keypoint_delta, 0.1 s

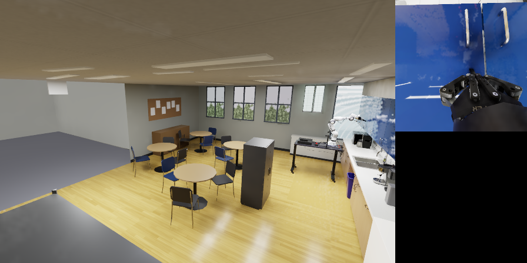R 4139 733 4605, 76 42 -50, 55 0 84, 0. Camera 1535, 0 21 98, 100 0 0

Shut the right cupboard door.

R489496508477502466520502533
